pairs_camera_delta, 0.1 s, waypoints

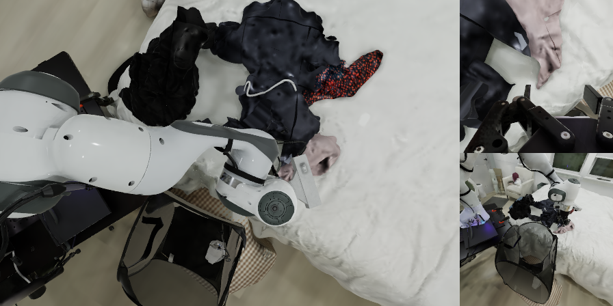R 146 99 888, 17 -3 99, 30 95 -2, 74. Camera 1136, 0 -3 -100

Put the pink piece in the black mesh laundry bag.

position x=+17 y=+0 z=+70 rotation rx=-0.4 ry=+0.0 rz=+0.1 grip=+1
